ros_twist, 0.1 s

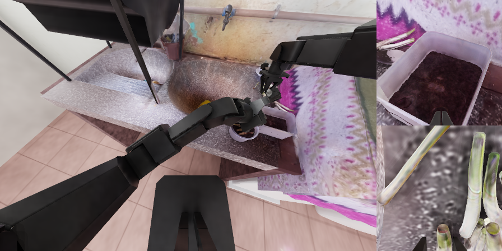R 638 -366 20, -25 0 -97, -1 -100 1, 20. L 430 -246 82, 10 -92 -38, -99 -10 -1, 1. Base. Camera 217 26 398, 50 0 -87, 0 -100 0

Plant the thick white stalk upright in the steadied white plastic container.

right_twist: {linear: {x: 0.004, y: -0.006, z: -0.020}, angular: {x: 0.00, y: -0.02, z: -0.01}}
right_gripper: {position: 0.020}
left_twist: {linear: {x: 0.000, y: 0.000, z: 0.000}, angular: {x: 0.00, y: 0.00, z: 0.00}}
left_gripper: {position: 0.001}
cmd_vel: {linear: {x: 0.000, y: 0.000}, angular: {z: 0.00}}
